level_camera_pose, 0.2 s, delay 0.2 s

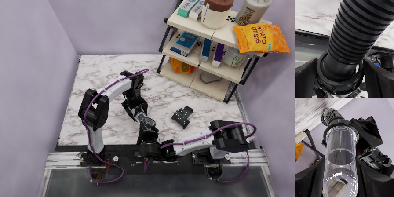R -19 809 303, -46 45 76, -81 -57 -16, 46. L -49 838 368, 19 92 -34, 87 0 50, 67. Camera 940, 0 87 50, 100 0 0
R495702326454545576419443484046 L488710342519592466587500550067

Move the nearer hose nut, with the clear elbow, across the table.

R494701327454546576442420513035 L489706338522590461587501550060
